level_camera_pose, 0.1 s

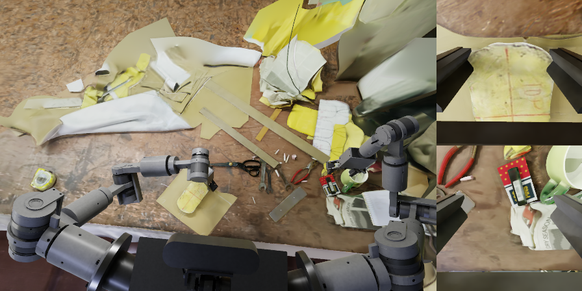R 517 1089 390, 1 100 0, 100 -1 -10, 74. L -44 1225 389, 0 100 2, 77 2 -64, 68. Camera 1257, 2 91 42, 100 -2 0
R629772348501600500600499490074 L489806347500600502577502436068

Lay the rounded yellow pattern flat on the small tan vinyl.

R629772347501600500600499490074 L494807341500600501576500436064
